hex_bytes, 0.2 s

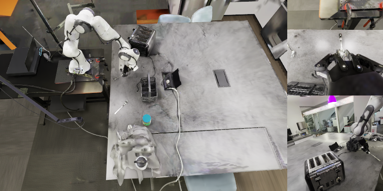R -207 1366 935, -43 90 -9, -8 7 99, 36. Camera 1447, 0 89 45, 100 0 0

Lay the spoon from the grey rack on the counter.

7388038DC7F77EE800FFE
